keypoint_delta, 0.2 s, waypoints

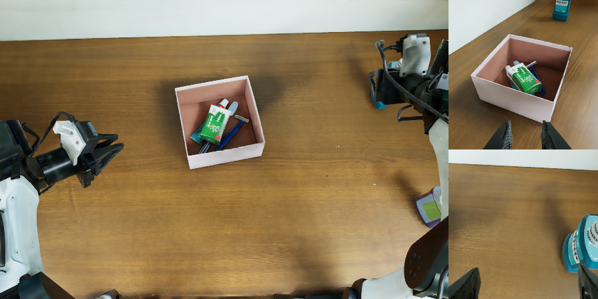R 358 687 446, -12 68 72, 99 3 14, 64. L -204 676 282, 78 34 53, 56 1 -83, 20. Camera 907, 1 93 37, 100 -1 0

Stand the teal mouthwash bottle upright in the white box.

R587506510461484479440480521 L500500500498500504503500496
